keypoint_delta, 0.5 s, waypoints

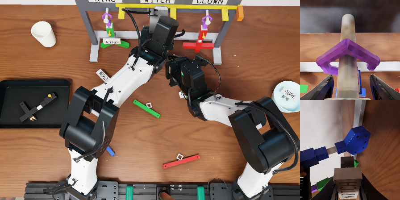R 58 779 436, -42 36 83, 1 92 -39, 22. L 25 721 515, 3 53 85, 100 -1 -3, 44. Camera 892, 0 94 34, 100 0 0

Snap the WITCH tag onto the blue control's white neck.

R464531506521488508520460527 L502501500461500501533499499
